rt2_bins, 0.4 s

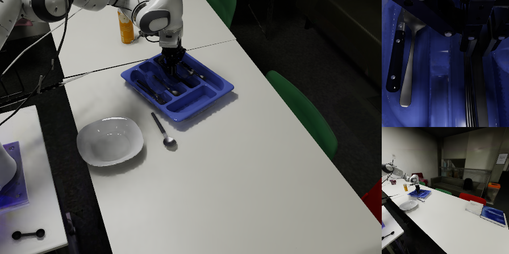R 681 281 31, 0 0 -100, -95 -32 0, 11. Camera 246 -993 1111, 26 64 -72, 93 -37 0

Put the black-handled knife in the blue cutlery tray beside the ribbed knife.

0 128 129 128 130 128 128 183
